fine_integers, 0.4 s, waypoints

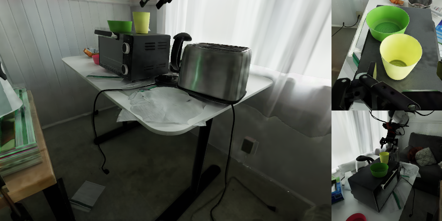R 564 7 310, -14 81 -57, 99 16 0, 88. Camera 114 -646 258, 57 66 -48, 77 -64 3
56416,706,30963,-14872,-17488,-7681,8772

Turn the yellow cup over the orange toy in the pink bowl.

55451,5554,25868,-14895,-17443,-7750,8800
